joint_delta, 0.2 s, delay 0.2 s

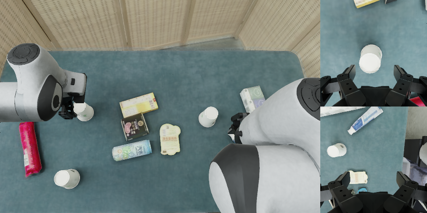R joints 1 -40 1 -153 0 112 45, 329 -240 314, -1 -1 -100, -100 -2 1, 85. L joints -1 9 2 -134 0 144 45, 519 261 132, 1 0 -100, -100 -2 -1, 72. Camera 235 -37 870, 35 -2 -93, 0 -100 2

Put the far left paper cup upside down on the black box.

L504525500518494504505501
